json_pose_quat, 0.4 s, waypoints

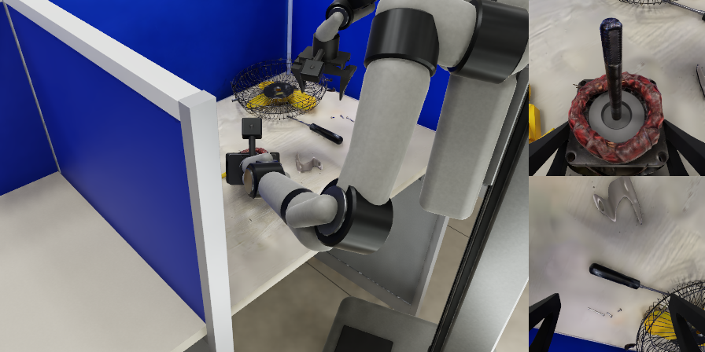R 307 -170 172, 0 0 -100, 100 4 0, 89. L 403 1 44, 37 -78 -50, -90 -43 1, 70. Camera 0 807 715, 33 -71 -62, -91 -42 0
{"right": {"position": [0.307, -0.170, 0.172], "rotation": [0.001, -0.694, -0.720, 0.000], "gripper": 0.089}, "left": {"position": [0.403, 0.001, 0.044], "rotation": [0.268, 0.734, -0.462, 0.420], "gripper": 0.070}}

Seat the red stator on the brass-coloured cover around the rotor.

{"right": {"position": [0.305, -0.169, 0.171]}, "left": {"position": [0.405, 0.002, 0.043], "rotation": [0.265, 0.734, -0.463, 0.419], "gripper": 0.088}}
